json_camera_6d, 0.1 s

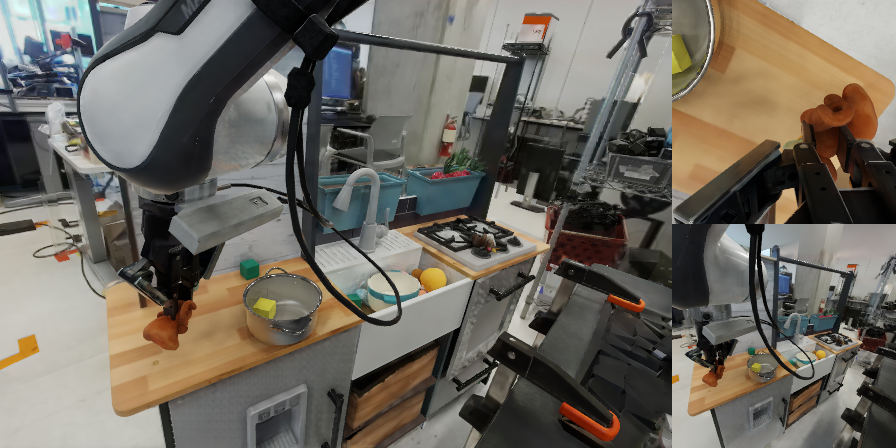R -213 111 444, -17 89 42, -44 31 -84, 19. Camera 395, 10 -91 -40
{"arm": {"position": [-0.213, 0.111, 0.444], "rotation": [0.880, 0.331, -0.340, -0.442, 0.311, -0.841], "gripper": 0.019}}

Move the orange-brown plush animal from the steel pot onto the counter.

{"arm": {"position": [-0.217, 0.127, 0.454], "rotation": [0.879, 0.331, -0.342, -0.444, 0.313, -0.839], "gripper": 0.000}}
